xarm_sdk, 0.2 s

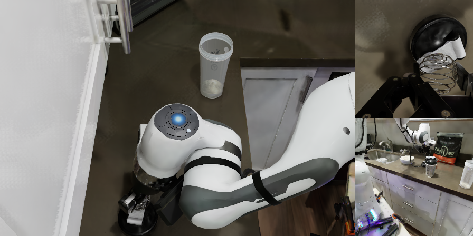R 659 98 68, 26 3 -96, 34 93 12, 51. Camera 448 437 906, 19 -56 -80, -95 -32 0
arm.set_servo_cartesian([658.5, 98.0, 67.9, 172.7, 13.4, 158.5])
arm.set_gripper_position(490)

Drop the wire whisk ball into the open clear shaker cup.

arm.set_servo_cartesian([657.3, 95.5, 79.7, 172.7, 13.3, 158.5])
arm.set_gripper_position(109)
